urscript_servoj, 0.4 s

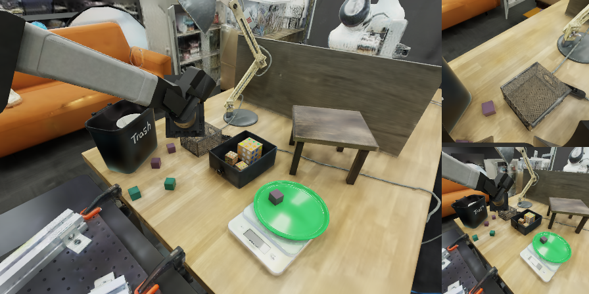R joints -6 131 98 -18 -40 -35, 549 36 107, 54 59 -59, 71 -70 -5, 52. Camera 188 -396 473, 62 52 -59, 64 -77 0
servoj([-0.0977, 2.2927, 1.7157, -0.3144, -0.6993, -0.6125])
rq_move(76)

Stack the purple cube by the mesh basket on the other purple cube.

servoj([-0.0687, 2.3901, 1.7442, -0.3759, -0.8964, -0.8538])
rq_move(77)
